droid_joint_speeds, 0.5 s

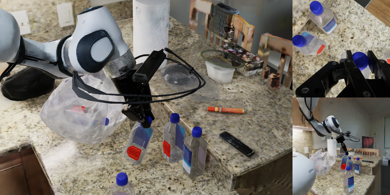R joints -2 -21 19 -138 -19 130 -98, 489 79 252, 30 -29 -91, -79 -60 -7, 31. Camera 60 -622 886, 43 71 -56, 86 -52 0

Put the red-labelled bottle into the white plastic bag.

[0.01, 0.39, 0.00, 0.53, 0.33, -0.33, 0.04, 1.00]
